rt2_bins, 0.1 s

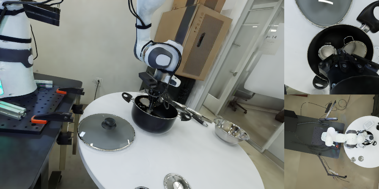R 555 101 87, -2 3 -100, -17 98 3, 9. Camera 278 -511 411, 30 88 -37, 94 -20 28

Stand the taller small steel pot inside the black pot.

0 128 128 126 128 127 128 255
